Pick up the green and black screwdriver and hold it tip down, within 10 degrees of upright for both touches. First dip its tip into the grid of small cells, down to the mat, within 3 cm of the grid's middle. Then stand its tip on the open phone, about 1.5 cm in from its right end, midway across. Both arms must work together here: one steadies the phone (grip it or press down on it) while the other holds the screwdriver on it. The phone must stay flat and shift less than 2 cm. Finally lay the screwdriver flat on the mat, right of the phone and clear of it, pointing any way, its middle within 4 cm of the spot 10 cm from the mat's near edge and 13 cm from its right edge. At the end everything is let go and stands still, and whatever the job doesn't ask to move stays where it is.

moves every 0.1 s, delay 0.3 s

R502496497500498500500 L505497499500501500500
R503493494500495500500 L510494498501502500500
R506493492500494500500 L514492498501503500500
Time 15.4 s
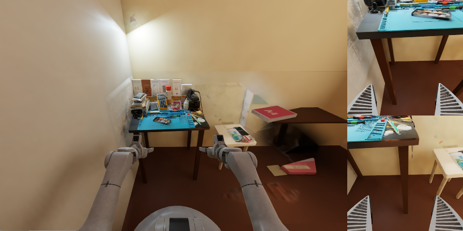C530 R560663412498560580600505499119e552604263 L449666411504558581600503493119e438604263 E500530

R508494491500494499500 L513493497501503500500
R507493491500494499500 L512493497501503500500
R507493491500494500500 L512494497
R506497494500497500500 L508497498
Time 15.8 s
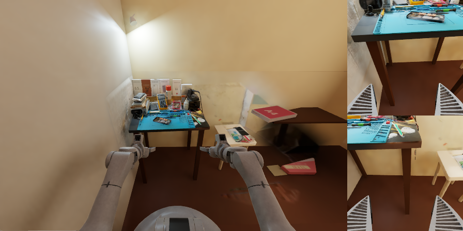C530 R561659410492559580600505506119e556605262 L453664411506557582600502491119e438605262 E500530

R506497494500497499500 L507496498501502500500
R504494492500495500500 L509494497
R506493491500494500500 L512492497502503500500
R507493491500494500500 L512493497501503500500
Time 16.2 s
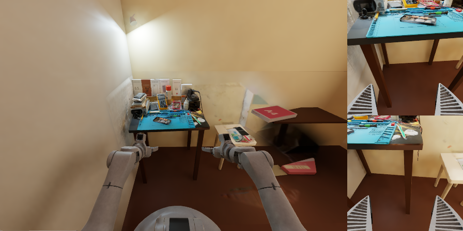C530 R562657407487559580599504513119e563606260 L458661410509557582599502488119e439605261 E500530

R507493491500494499500 L512493497501503500500
R507493491500494499500 L513492497501503500500
R505497494500497500500 L507496498
R505496495500497500500 L507496498
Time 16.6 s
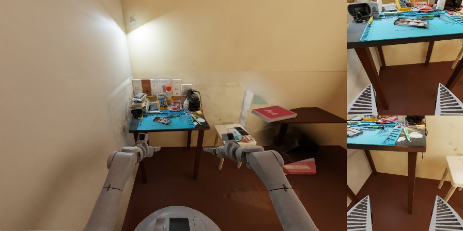C530 R564653404480558579598504522119e569606258 L463658409513555583599502484119e439605260 E500530

R503493493501495500500 L510495497501502501500
R506491493501494500500 L512493497502503500500
R506492492500494500500 L511493498
R507491492501494499500 L512492498501502500500
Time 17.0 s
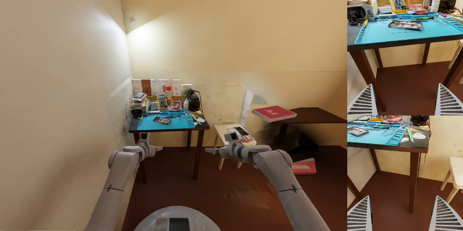C530 R566651402475558578596504528119e575605257 L467656408515554583598502481119e439605260 E500530

R506491492501494499500 L512492497501503500500
R504495495500496500500 L506495498
R504495496500496500500 L507496498
R504493494501495500500 L511495498501502500500
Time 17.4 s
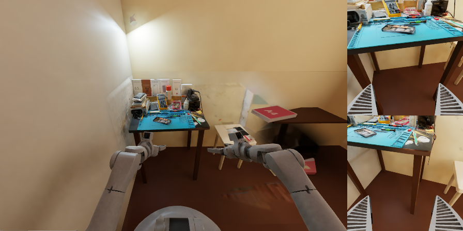C530 R567648399469557576593504536119e582604256 L472653408518552583597502478119e439605259 E500530

R506491493501495500500 L512493498501503500500
R506493491500494500500 L512492497501503500500
R506492492500494500500 L512492497501503500500
R507492492501494499500 L512493497501503500500
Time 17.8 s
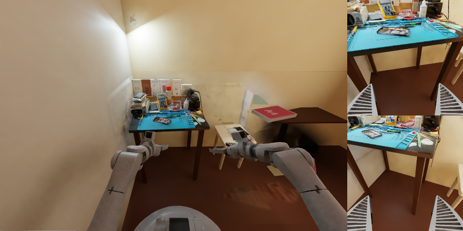C530 R569645397464557574591504541119e587602255 L476651407521552583597502475119e439605259 E500530

R506492492501494500500 L512493497501502500500
R506493492500494500500 L513493497501502500500
R506493492500494500500 L512493497501503500500
R506492492500494500500 L511493497
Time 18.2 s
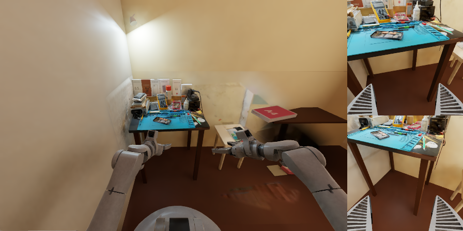C530 R570641394457556571587503549119e593600254 L482648406524550583596502471119e439605259 E500530

R506493492500494500500 L512493497501503500500
R506492492501494499500 L512492498502503500500
R506492492501494500500 L512492498502503500500
R506493492500494500500 L513492498
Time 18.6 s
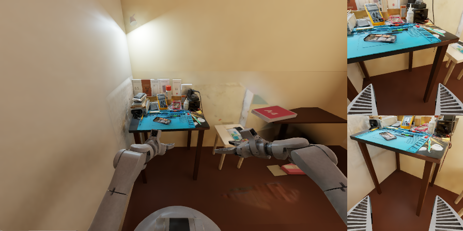C530 R572638391451556567582504557119e598598254 L487645405527549583595502468119e440605259 E500530

R506493493500494500500 L513492498501502500500
R506491493501495500500 L511492498501502500500
R506490495501495500500 L509492499501502500500
R504493494500495500500 L509492499501502500500
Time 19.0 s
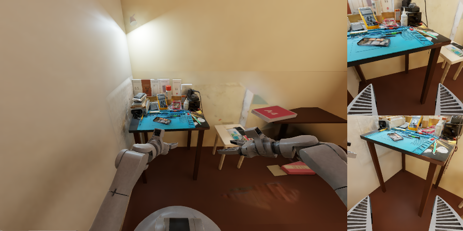C530 R573635387446555563577503564119e602595254 L493643404531548582593502464119e440605259 E500530

R505494496500496500500 L508493500501502500500
R504493497501497500500 L508493500501502500500
R504493497501497500500 L507494500
R503494496500497500500 L507494499501502500500
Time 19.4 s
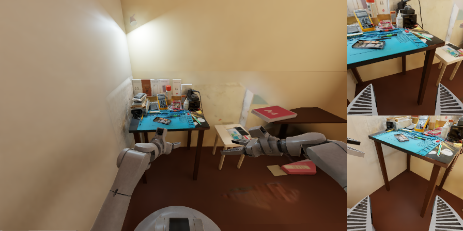C530 R575633385442555560573503568119e605593254 L496641403533547582592502462119e440605259 E500530

R503495496500497500500e511491500 L506494500
R503494498501497500500e512490499 L505495500
R504498497 L505495500501501500500
R503499496500498500500 L504495500
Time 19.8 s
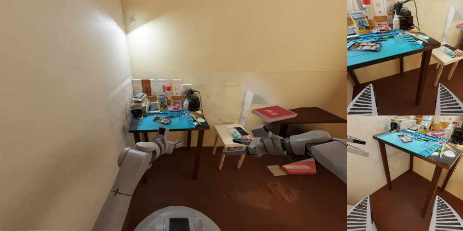C530 R576630384439554558570503571119e608591255 L499639402535546581591502460119e440605260 E500530

R501498496500497500500 L504495500
R502497498 L503495500501501500500
R502496499500498500500e510491500 L502496501
R501496498e511490499 L503496501
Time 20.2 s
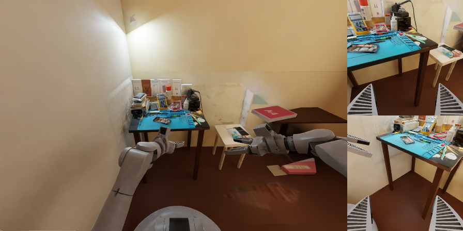C530 R577629382437554556568502574119e611588255 L501638402536546581591502459119e440605260 E500530

R504498497500498499500 L505495500501501500500
R502499496 L504495500
R501498496500497500500 L504496500501501500500
R501498497 L504496500
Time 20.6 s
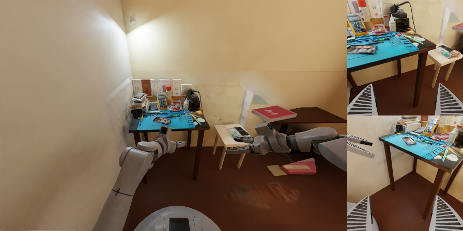C530 R578627382436554555566502575119e613586255 L503637402537546581591502458119e441605260 E500530

R502497498500498500500e509490499 L504496501
R500498499e508491499 L502496501
R503501499 L500497501
R500502499 L499498501
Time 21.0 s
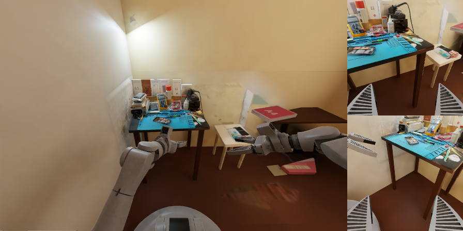C530 R578627381434554553564502577119e614585255 L504636401538545581590502457119e441605260 E500530

L499498501
L499498501
L499498501
hold
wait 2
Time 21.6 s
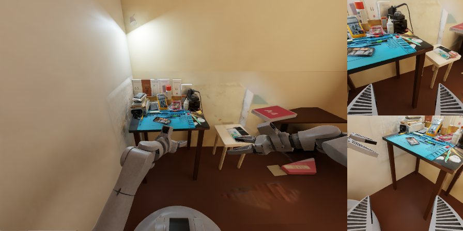C530 R578626381434554552563502577119e616583255 L505636401538545581590502457119e441605261 E500530

B504498504
B509496508
B514494511
B517493513
B519492513
B520491513
B520491513
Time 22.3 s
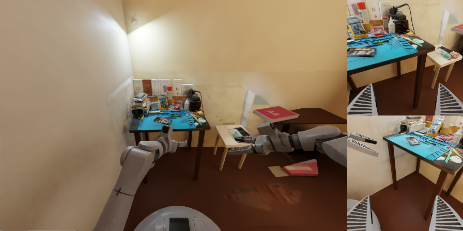C530 R578626382434554552563502578119e617583257 L504635403537545581590502457119e442605261 E500530

B520491514
B521491514
B520491514
B521491513
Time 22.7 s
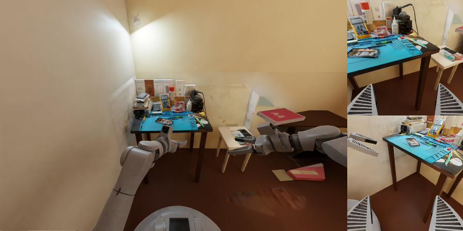C530 R577626382434554552563502578119e616582256 L504634402537545581590502457119e440604261 E500530

B520491513
B520491513
B520491514
B520491514
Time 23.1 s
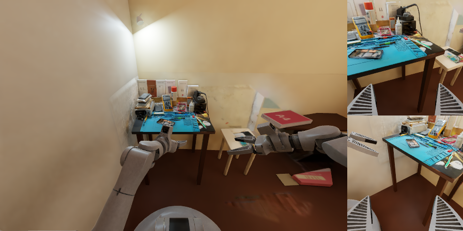C530 R578626382434554552563502577119e616582256 L504635403538545581590502457119e440605262 E500530

B520491514
B520491513
B520491513
B520491513
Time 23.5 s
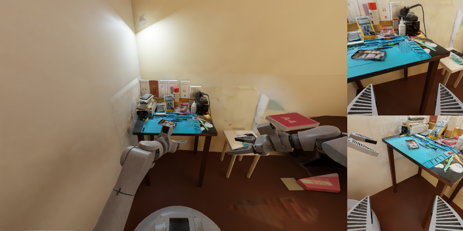C530 R579628384434554552563502578119e618584259 L506637404537545581591502458119e443607263 E500530

B520491514
B520491514
B520491513
B520491513
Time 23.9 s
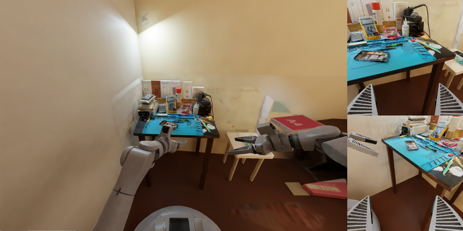C531 R582629383434554552563502578119e620585257 L508638403537545581590502457119e445608262 E500530

B520491513
B521491514
B521491514
B520491514
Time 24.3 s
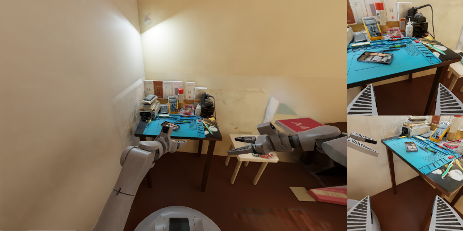C530 R577625382434554552563502578119e616581257 L504634403537545581590502457119e441604262 E500530

B520491513
B520491513
B520491514
B520491514
